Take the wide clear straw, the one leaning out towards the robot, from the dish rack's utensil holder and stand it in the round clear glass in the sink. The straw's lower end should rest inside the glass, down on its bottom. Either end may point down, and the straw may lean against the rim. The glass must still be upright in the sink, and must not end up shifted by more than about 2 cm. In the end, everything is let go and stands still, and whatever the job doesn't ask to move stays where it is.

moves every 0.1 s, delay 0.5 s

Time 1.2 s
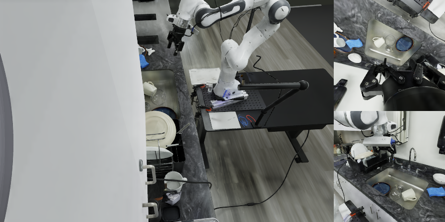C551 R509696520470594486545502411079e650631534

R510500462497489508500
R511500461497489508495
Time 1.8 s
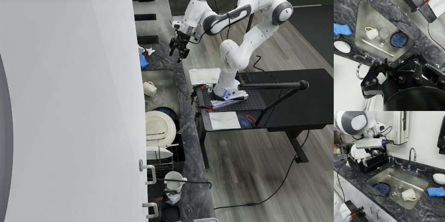C551 R513697502464591480559505419076e654635539

R510499459497488508500
R511499453497487509500
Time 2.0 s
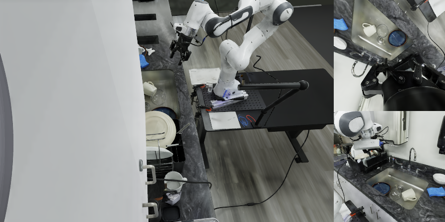C551 R514697497462590477562506422073e655636540

R510500462498489507500
R511500462498489507495
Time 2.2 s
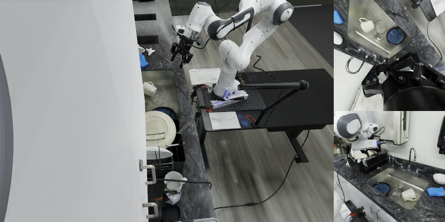C551 R515697490461588475566508425071e655637542

R510499459498488508495
R511499453497487508500
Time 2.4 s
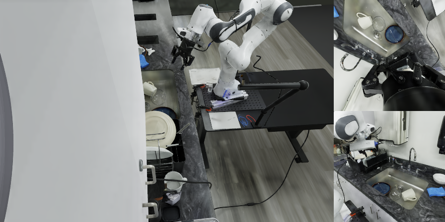C551 R516698485460587473569510428071e655637544

R509500462498490506500
R508502461498489506500
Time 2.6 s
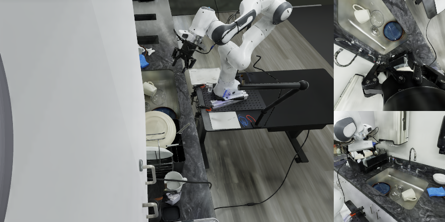C551 R517698481458586471572511431071e654637545

R507502458498488507500
R508502452498487508500
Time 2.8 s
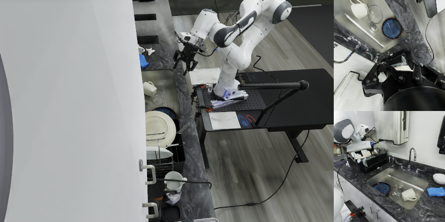C551 R519698475458585469575513435070e654637546

R507502461499490506500
R507503460499489506494
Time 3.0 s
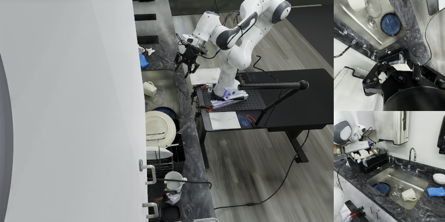C551 R520698468456583465578516440066e652637548

R507502458499488506494
R509501451498487507500
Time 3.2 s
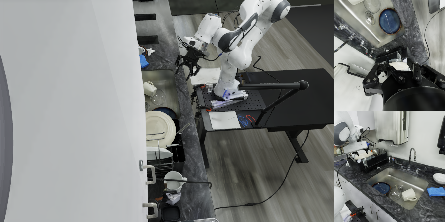C551 R522698463455581462580518443066e651636549

R507501461498490505500
R507501459499489506500
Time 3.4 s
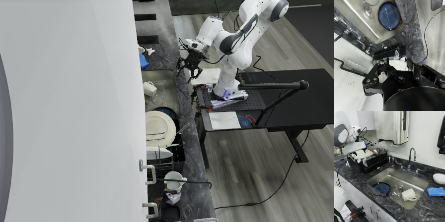C551 R523698457455579459583521448066e648635550

R506500456499488506500
R507499449498487507500
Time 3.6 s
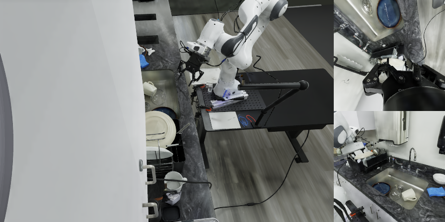C551 R524698452454578457584523452062e646633549

R505499458498490505500
R504499456499489505495
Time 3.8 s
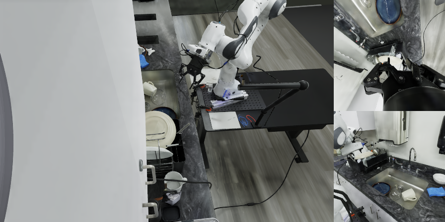C551 R526699446454576454586525456060e643632549

R504498453499488506495
R505497450499488507500
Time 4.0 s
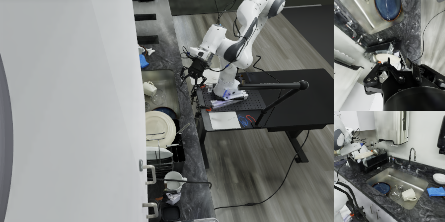C551 R527699441454575452587528460060e640630548

R504498457499490506500
R503499461499491505500
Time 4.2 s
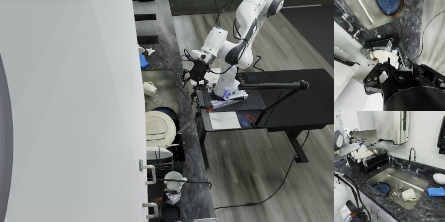C551 R528700435455573449589530465060e637629547

R502498465499492505500
R502497467499492505500
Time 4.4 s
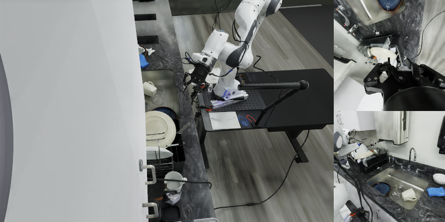C551 R529700431455572447589532468059e634627546

R501497471499493504500
R501497474499494504500
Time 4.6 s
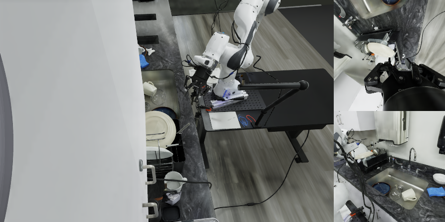C551 R531700424456570444590535474055e630625543

R500497478499495503500
R499496480499495503500
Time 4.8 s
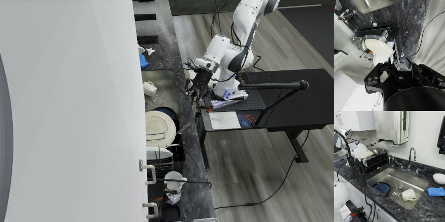C551 R532700420457570442590537477055e627624541

R499496482499495503500
R499496482499496503500
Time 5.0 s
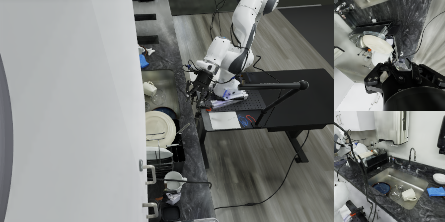C551 R532701416458569441590538480055e624623539

R498496483499496503500
R498496486499497502500
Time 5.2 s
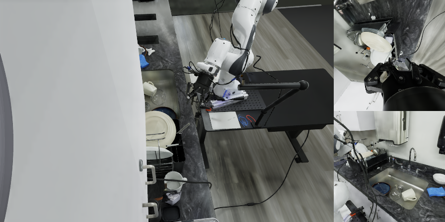C551 R533701414458568440590539481055e623623537

R497496489499497502500
R497495491499498502500
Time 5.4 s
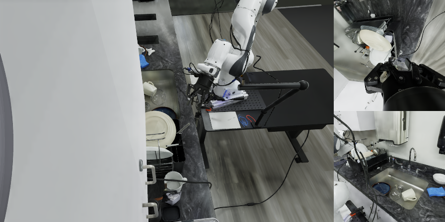C551 R533701411458568439590540483055e621622536

R497495493
R497495493
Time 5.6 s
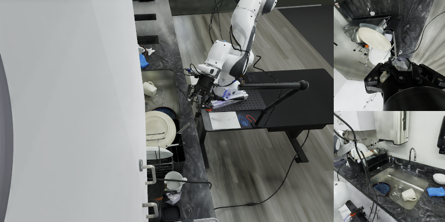C551 R534701410459567439590541484055e621622535

R497495494
R497496494
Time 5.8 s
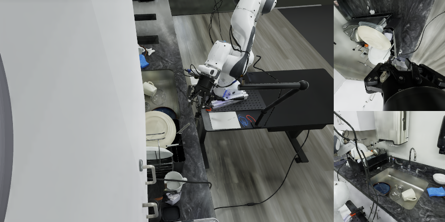C551 R534701409459567438590541485055e620622534

R498498496
R499499498
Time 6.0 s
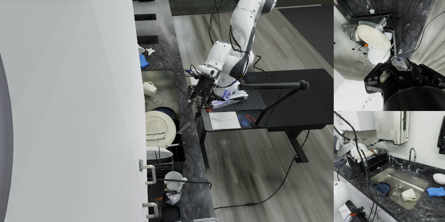C551 R534701408459567438590541485055e619622534

hold
hold
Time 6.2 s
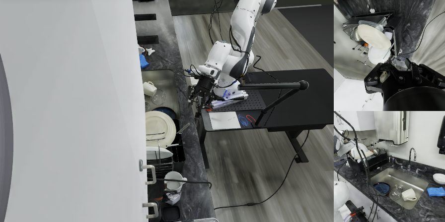C551 R534701408459566438590542486055e619621534

hold
hold
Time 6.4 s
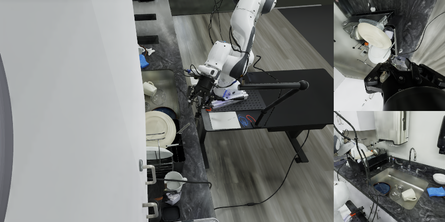C551 R533700407459566437589543486055e619621533

R495510491
R490520481500499500500
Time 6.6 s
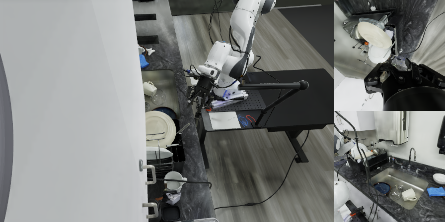C551 R533700406459566437589543486055e618621533

R488524477
R485528473
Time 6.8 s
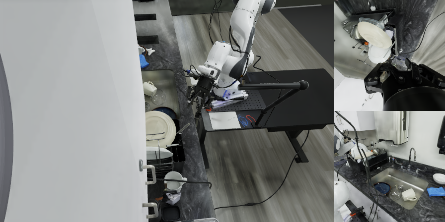C551 R533700406459566437589543486055e618621533

R484527473
R485523475
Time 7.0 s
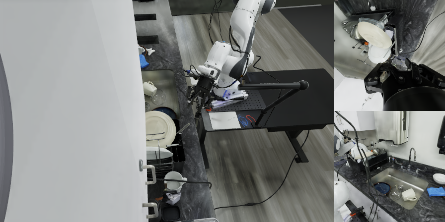C551 R533700406459566437589543486055e618621533

R487519478
R489514482
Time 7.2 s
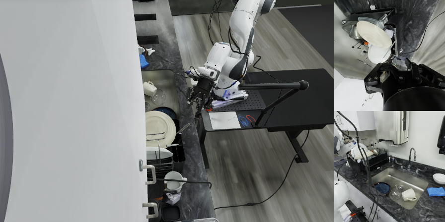C551 R532702405459565436589543486055e616621530

R491510485
R493508487
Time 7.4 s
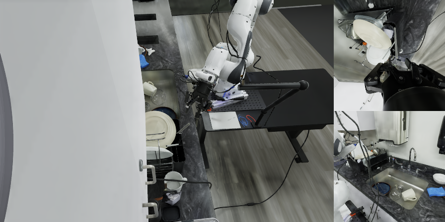C551 R530706401459566436589543487055e611620525

R494506489
R495506490
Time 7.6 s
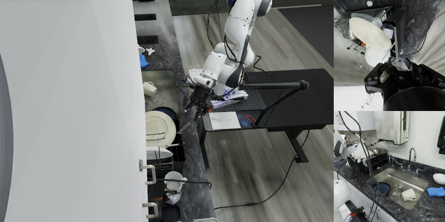C551 R529709399460566437590543487055e608620521

R495505491
R496505492
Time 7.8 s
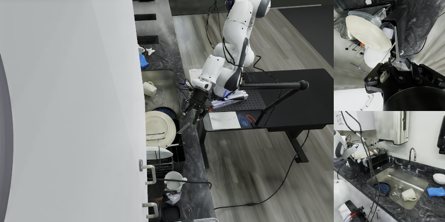C551 R527712396460566437590543487055e605621517

R497504492
R498503494
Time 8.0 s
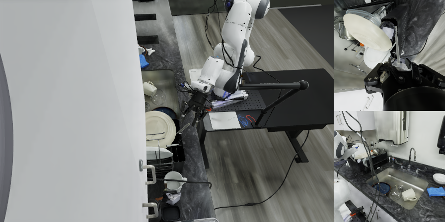C551 R526713394460566437590542487055e603621515

R499501495
R500500497
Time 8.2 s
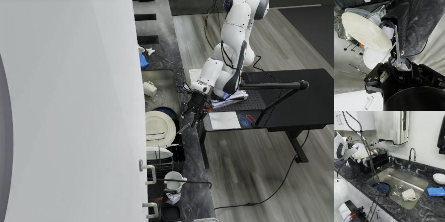C551 R525714393459566437590542487055e602621513

R501499497
R502499498
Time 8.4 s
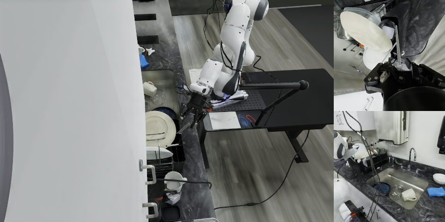C551 R524715393459566437590543487055e601622512

R502499498
R502499498
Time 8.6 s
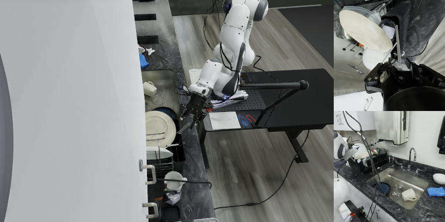C551 R524716392459566437589543488055e601622511

hold
hold
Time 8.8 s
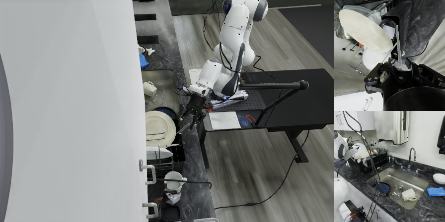C551 R524716392459566437589544488055e601622511

hold
hold
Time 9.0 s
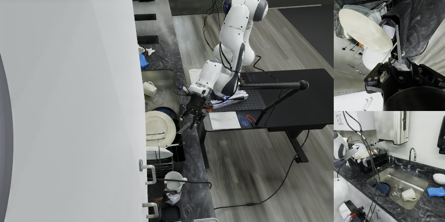C551 R524716392459566437589543488055e600622511

hold
R499500501501500501460
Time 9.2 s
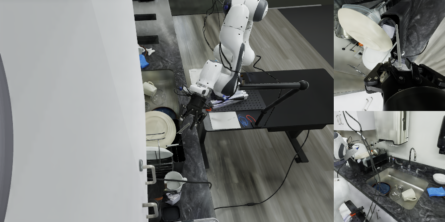C551 R524716391459566437589543487055e600622511

R499500501501500501460
R499500500501500501460
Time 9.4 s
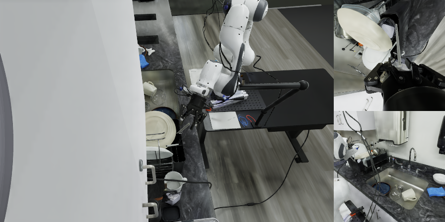C551 R524716391460566436590543487055e600622511

R499500500501500501460
R500500500501500501467
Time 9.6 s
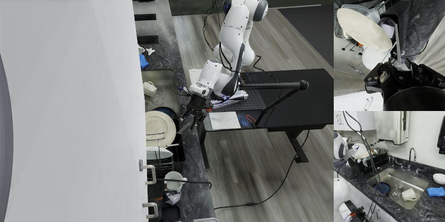C551 R524716391460566436590542487055e600622511

R500500500501499500476
R500501500500499500485
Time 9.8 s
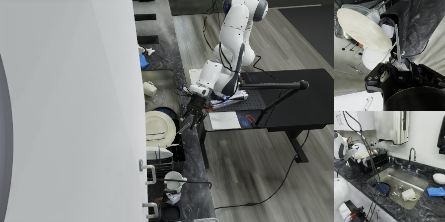C551 R524716391459566437590543487047e601622511

R500501501500500500490
R500500501500500500490
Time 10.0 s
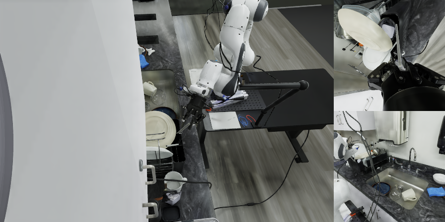C551 R524716391459566437589543487029e601622510

R500500501500500500490
hold
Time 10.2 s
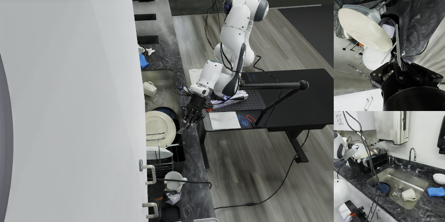C551 R524716391459566437589543487013e601622510

hold
hold
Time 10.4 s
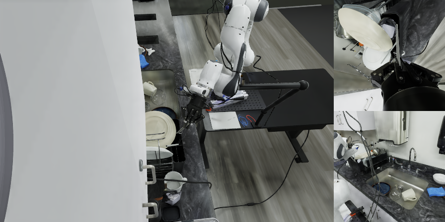C551 R524716391459566437589543487010e601622510

hold
hold
